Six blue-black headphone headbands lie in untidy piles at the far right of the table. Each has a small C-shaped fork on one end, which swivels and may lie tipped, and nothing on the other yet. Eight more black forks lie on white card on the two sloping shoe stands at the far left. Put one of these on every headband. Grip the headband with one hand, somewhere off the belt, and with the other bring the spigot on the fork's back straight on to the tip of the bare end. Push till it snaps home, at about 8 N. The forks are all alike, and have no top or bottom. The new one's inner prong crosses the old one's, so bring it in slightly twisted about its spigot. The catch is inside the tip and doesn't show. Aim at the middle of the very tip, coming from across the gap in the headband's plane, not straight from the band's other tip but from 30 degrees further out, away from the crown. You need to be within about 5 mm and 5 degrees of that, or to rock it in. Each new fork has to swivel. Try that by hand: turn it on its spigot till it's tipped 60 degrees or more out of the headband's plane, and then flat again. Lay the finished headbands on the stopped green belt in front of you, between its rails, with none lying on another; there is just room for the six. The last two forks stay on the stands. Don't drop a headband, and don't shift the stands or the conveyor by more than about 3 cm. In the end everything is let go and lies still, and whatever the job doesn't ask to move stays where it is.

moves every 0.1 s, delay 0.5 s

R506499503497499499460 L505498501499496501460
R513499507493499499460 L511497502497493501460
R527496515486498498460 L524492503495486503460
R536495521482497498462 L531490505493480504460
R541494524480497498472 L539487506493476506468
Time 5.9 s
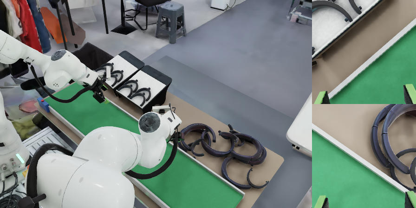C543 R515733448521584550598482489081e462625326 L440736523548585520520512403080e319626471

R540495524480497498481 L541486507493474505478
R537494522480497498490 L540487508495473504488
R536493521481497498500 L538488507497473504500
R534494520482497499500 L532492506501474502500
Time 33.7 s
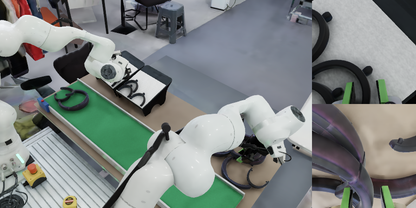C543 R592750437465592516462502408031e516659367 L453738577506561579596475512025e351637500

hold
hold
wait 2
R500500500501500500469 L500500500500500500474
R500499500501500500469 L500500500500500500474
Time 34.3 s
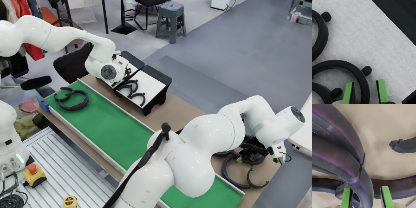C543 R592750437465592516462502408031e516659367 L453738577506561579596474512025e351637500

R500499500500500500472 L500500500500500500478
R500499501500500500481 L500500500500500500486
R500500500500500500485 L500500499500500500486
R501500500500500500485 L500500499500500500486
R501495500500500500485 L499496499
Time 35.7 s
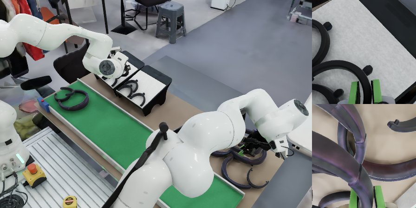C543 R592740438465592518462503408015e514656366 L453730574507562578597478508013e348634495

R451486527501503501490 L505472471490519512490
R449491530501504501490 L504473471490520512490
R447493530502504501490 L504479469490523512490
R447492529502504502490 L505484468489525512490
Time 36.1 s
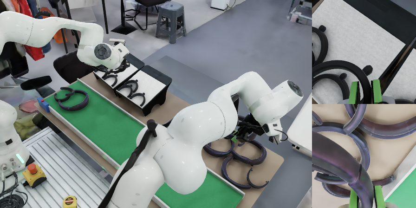C543 R581723444464592518460503408015e508649364 L454717564511572568599496488013e342630484

R448491529502504502490 L505490469489527510490
R448492530502504501490 L506493467490528509490
R448492530501505501490 L505495466490529507490
R448491529501504502490 L505494465490530506490
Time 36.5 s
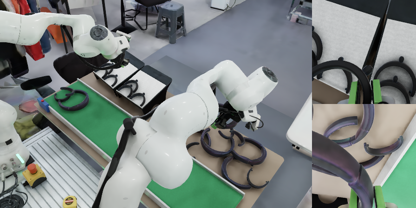C543 R560717457464591521456503410015e497641362 L457705551515583554590510459013e338628476

R448491529502504502490 L506492467490531504490
R449492529502504502490 L506493467491531502490
R450492527501504501490 L507495468492532500490
R454491527501504501490 L508496469492532499490
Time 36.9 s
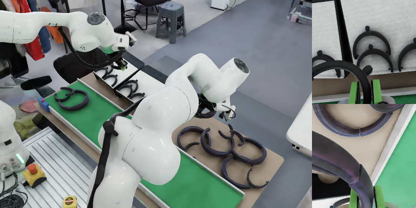C543 R537713470463589525451503413015e488637361 L460702538520592533564514424013e336627473

R468494519501503501490 L513498477492531497490
R480497512 L518501484492531495490
R494499504 L523506492493528493490
R498499502 L526507493494524493490
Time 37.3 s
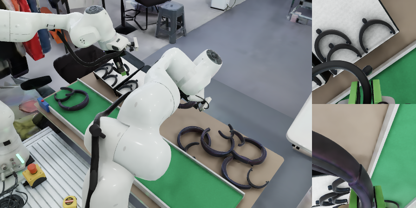C543 R514709482461588528446503416015e482634360 L463699523525596510521505402013e335627473

L529504492496517495490
L530503490497511496490
L528501490499507497490
L525502491500504498490
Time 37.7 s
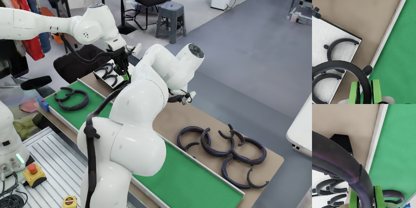C543 R502707489461587530444503417015e479634361 L469700514529595487474495404013e338628477

L518501493500503499490
L512500496
L504499499
L501498499
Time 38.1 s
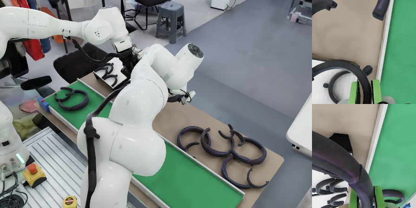C543 R502707490461587530444503418015e479634361 L480702511532591475452493413013e347631486

hold
hold
hold
L497499501
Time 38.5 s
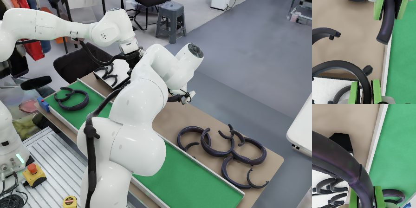C543 R502707490461587530443503418015e479634361 L487703508532591474449493414013e351634489

L494499502
L487498504499501500490
R501500500 L483498505
R501500500503501497490 L479497507499502500490
R501500501506502495490 L479498507
R498501499507502493490 L485498504
R498501498506502493490 L492500503499501500490
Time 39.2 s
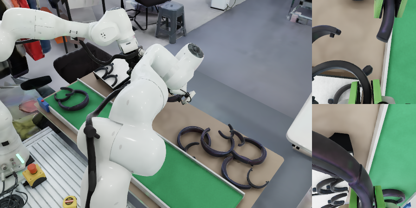C543 R502707490461587530443503418015e479634361 L486703509532591474449493414013e351633488

R500501499503502496490 L503501498
L510501497
L517502494
L520503492
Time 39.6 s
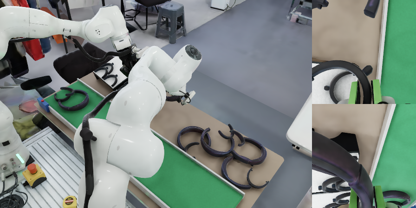C543 R502707490466587536442511419015e477633359 L478701512531591472447492415013e346631486

L518502494
L515501496
L510500498
L507501498
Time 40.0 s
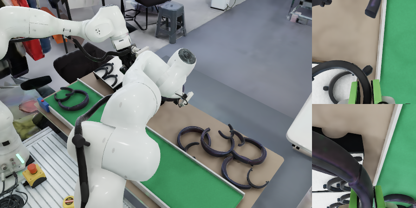C543 R502707490471587540441517421015e475631355 L479702511530591471446491416013e347632487

L503500499
hold
hold
hold
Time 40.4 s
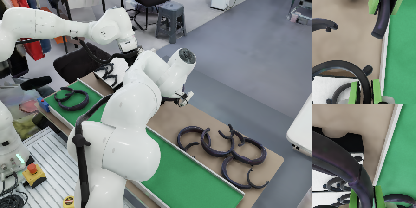C543 R502707490471587540441517421015e475631355 L486703509531591471446491416013e351634489

hold
L504500498499501500490
L507499496
L510499493497500499490
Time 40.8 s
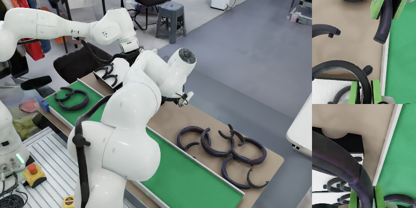C543 R502707490471587540441517421015e475631355 L487703508531591471446491416013e353635490

L511499492497500499490
L508499490
L505500488
R501500504 L500500491
R500500507500501501490 L499500491
R500499510 L499501489
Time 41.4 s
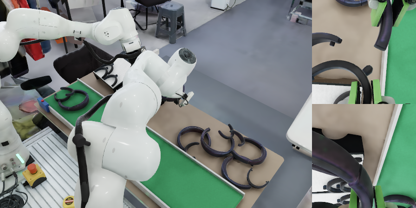C543 R502707490471587539441516421015e475631355 L490702507531590469446490416013e354636491

R500499512500503501490 L500500487
R501499509 L500500488
R500498508 L500500488
R500497507 L500500487
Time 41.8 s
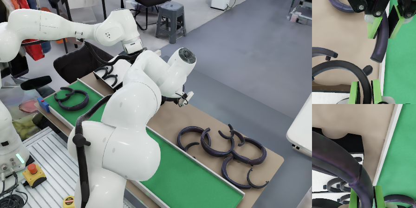C543 R502707490471587539441516421015e475631356 L491702504531590468446489417013e355636491

R500497507 L500500487
R500498507 L500500487
R500498507 L500500487
R500498507 L500500487
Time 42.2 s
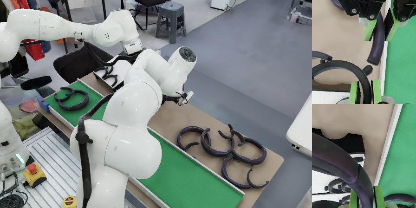C543 R502707492470587539440514422015e476632357 L491703504532590470446490416013e355636491

R500498507 L500500487
R500498506 L500500490
R500499504 L500500492
R500499503 L500500495
R500500501501500500490 L500500497499500500490
R500500499 L500500499
R500500498 L500499501501500500490
R500500498
R500500498
R500501498
R500501498
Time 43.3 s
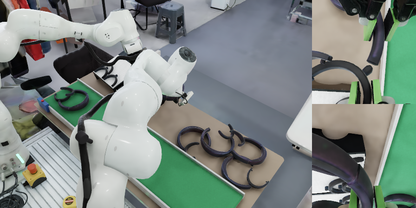C543 R502707492471587539440514422015e476632357 L491703504532590469447490416013e355636491

R500500498
R500500498
hold
hold
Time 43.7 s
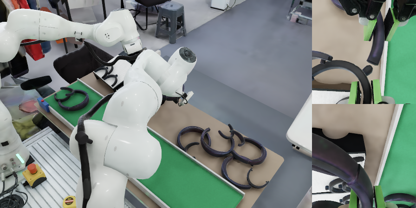C543 R502707492471587539439515422015e476632357 L491702504531590470446491416013e355636491

hold
R500502499499500505490 L500501501500500495490
R499503500499499509490 L500502500500501490490
R499504502499497514490 L500503500500501485490
R498505503499498516490 L500502500500501484490
R497505503500498518490 L501502499500501482490
R497505502500498518490 L500502498500501481490
